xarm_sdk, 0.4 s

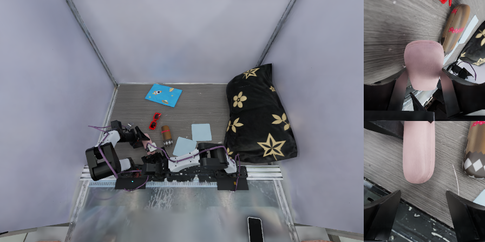R 83 161 45, 72 40 -57, 48 -88 -1, 89. L 185 238 57, 32 -62 -71, 36 -62 70, 62. Camera -179 -15 954, 50 1 -87, 0 -100 -1
right.set_servo_cartesian([82.7, 161.3, 44.7, -179.4, -55.3, 28.4])
right.set_gripper_position(848)
left.set_servo_cartesian([185.3, 238.5, 56.7, 135.6, 1.2, 28.6])
left.set_gripper_position(585)

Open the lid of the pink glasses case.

right.set_servo_cartesian([82.7, 161.2, 44.7, -179.4, -55.3, 28.4])
right.set_gripper_position(847)
left.set_servo_cartesian([191.7, 239.4, 46.6, 162.3, -0.3, 32.2])
left.set_gripper_position(460)
